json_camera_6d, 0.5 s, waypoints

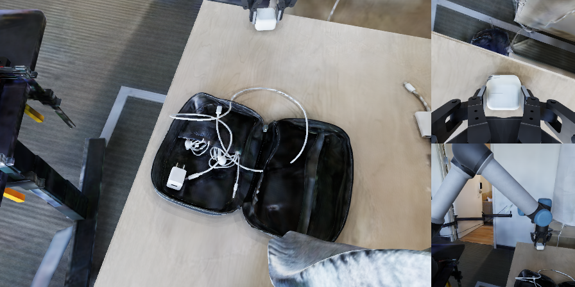R 111 -285 734, 0 45 89, 100 -6 3, 43. Camera 554, 0 -45 -89
{"arm": {"position": [0.111, -0.285, 0.734], "rotation": [-0.067, -0.889, 0.453, 0.998, -0.059, 0.033], "gripper": 0.043}}

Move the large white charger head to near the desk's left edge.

{"arm": {"position": [0.112, -0.288, 0.728], "rotation": [-0.067, -0.889, 0.453, 0.998, -0.061, 0.029], "gripper": 0.062}}
